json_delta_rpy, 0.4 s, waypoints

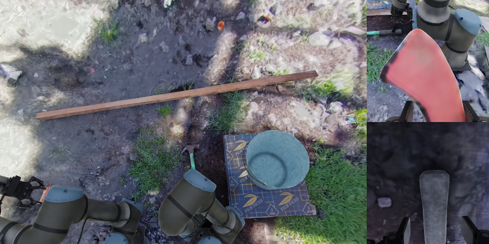R 317 -134 59, 24 -2 -97, -13 99 -5, 64. L 207 568 438, -21 -74 -64, -98 14 17, 59. Camera 149 -199 1563, 36 9 -93, 3 -100 -9

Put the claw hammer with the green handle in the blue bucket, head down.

{"right": {"position": {"x": 0.6, "y": -0.8, "z": -24.1}, "rotation": {"roll": -0.2, "pitch": -0.4, "yaw": 0.5}}, "left": {"position": {"x": 30.0, "y": 36.6, "z": 77.2}, "rotation": {"roll": -13.5, "pitch": 2.0, "yaw": 2.2}, "grip": 0.21}}
